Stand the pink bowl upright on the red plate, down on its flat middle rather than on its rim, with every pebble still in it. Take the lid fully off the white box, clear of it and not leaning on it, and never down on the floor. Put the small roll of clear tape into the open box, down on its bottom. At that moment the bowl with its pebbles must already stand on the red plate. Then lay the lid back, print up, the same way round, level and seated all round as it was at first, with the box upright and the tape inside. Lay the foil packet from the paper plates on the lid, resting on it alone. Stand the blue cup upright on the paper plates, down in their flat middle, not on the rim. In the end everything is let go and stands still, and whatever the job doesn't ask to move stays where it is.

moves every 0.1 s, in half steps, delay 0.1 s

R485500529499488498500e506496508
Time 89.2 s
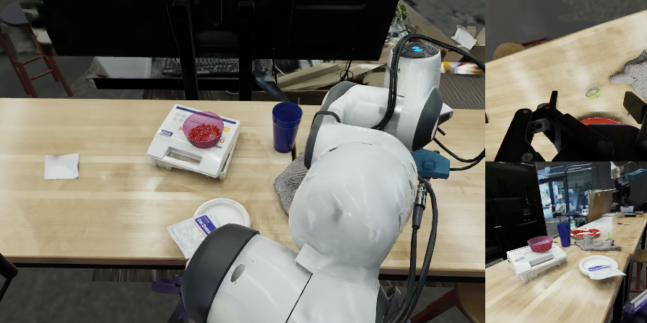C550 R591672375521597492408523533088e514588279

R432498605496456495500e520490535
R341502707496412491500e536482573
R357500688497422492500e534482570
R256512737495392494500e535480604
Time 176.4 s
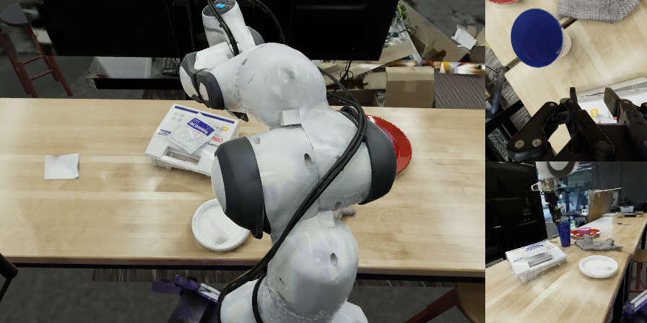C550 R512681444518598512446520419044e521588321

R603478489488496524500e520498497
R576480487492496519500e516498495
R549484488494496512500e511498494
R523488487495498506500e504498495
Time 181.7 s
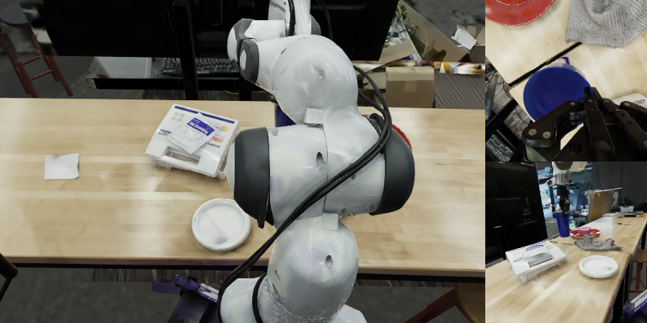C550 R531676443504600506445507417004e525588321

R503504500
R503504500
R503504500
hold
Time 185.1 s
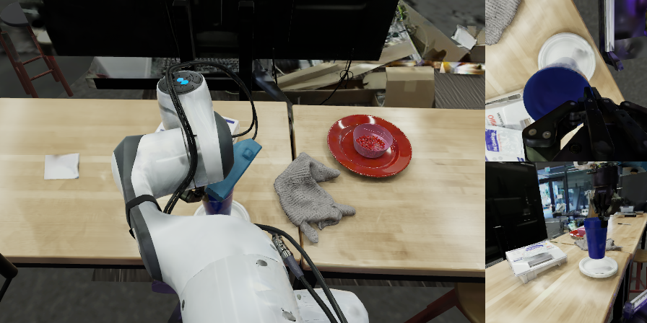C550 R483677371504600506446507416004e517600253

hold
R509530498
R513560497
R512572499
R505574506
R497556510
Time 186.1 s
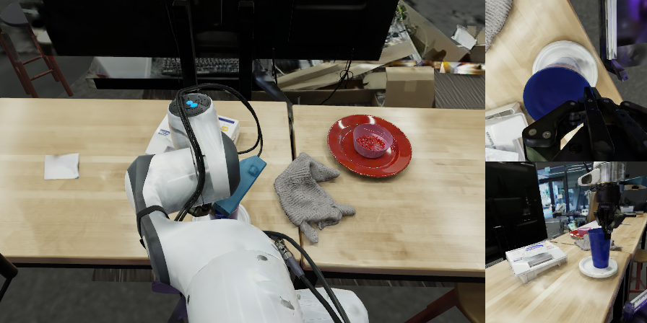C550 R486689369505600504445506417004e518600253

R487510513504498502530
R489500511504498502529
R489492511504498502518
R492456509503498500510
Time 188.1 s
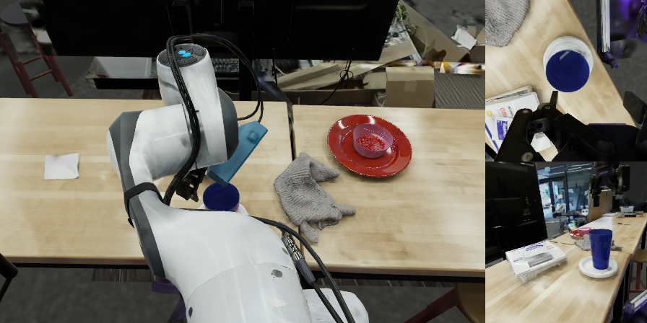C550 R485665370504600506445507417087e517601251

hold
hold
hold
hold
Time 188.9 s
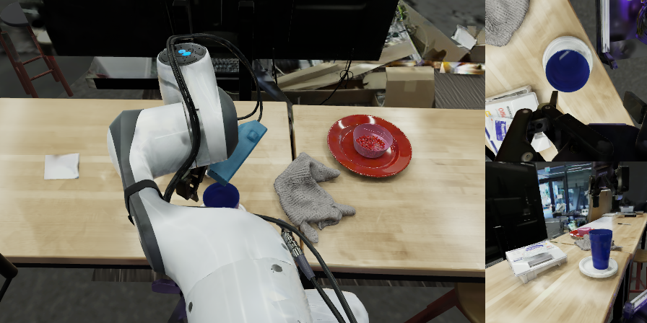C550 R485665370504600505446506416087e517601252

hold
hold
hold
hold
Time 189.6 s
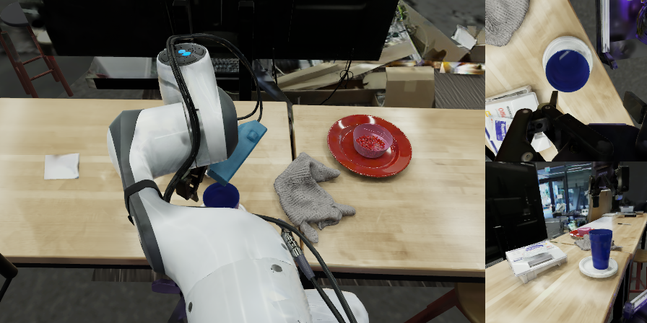C550 R485665370504600505446506416087e517601252

done
